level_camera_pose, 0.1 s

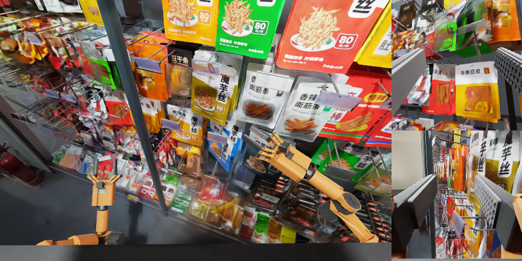R 179 442 419, -77 -19 61, 63 -3 78, 44. L -389 671 481, -1 -59 81, 100 0 2, 72. Base. Camera 763, 0 71 70, 100 0 0
R545610355423481561563497578044 L403668370499441581600500502072 B500500500

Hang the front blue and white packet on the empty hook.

R545616352424482562564499577045 L403668370499442581600500502072
